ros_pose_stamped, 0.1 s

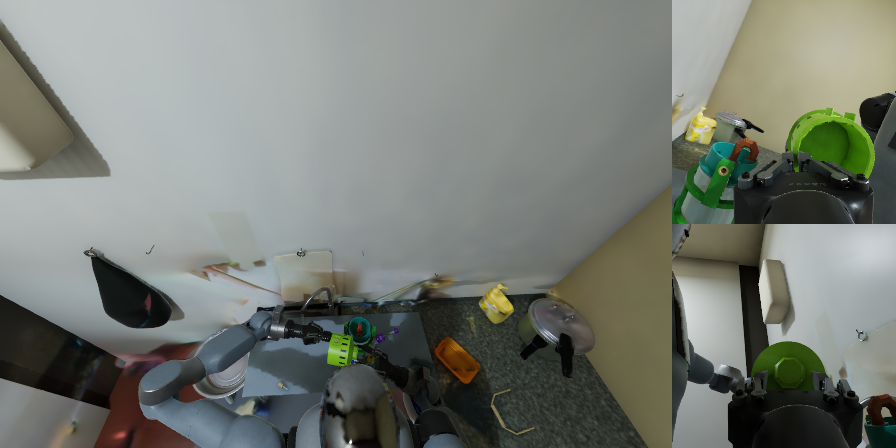R 256 -50 354, 31 83 46, 95 -26 -17, 58. L 321 24 338, -25 -97 4, -88 25 40, 8. Camera -41 38 1313, 70 -3 -72, -5 -100 -1
right_pose: {position: {x: 0.2556, y: -0.0502, z: 0.3536}, orientation: {x: -0.454, y: -0.255, z: -0.650, w: 0.553}}
right_gripper: {position: 0.0580}
left_pose: {position: {x: 0.3212, y: 0.0245, z: 0.3376}, orientation: {x: 0.528, y: -0.450, z: 0.313, w: 0.649}}
left_gripper: {position: 0.0077}

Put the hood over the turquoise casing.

right_pose: {position: {x: 0.2573, y: -0.0458, z: 0.3568}, orientation: {x: -0.454, y: -0.253, z: -0.650, w: 0.555}}
left_pose: {position: {x: 0.3213, y: 0.0245, z: 0.3374}, orientation: {x: 0.528, y: -0.450, z: 0.312, w: 0.649}}
left_gripper: {position: 0.0000}
